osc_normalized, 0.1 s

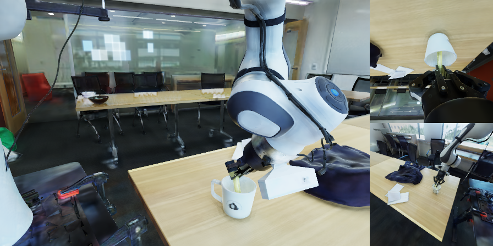R 530 -72 110, 20 62 -76, -95 30 0, 16. Camera 85 -397 416, 60 75 -28, 78 -62 0

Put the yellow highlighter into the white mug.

[0.000, 0.000, -0.002, 0.000, 0.000, 0.000, 0.27]
